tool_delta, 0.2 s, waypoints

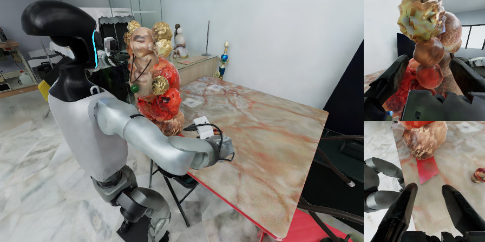R 49 428 463, -39 57 72, 89 2 46, 44. L -212 176 752, 91 -29 -28, -30 -1 -95, 72. Camera 854, 0 58 82, 100 0 0

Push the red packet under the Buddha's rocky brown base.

R500500500500500500501 L501505482505500502501
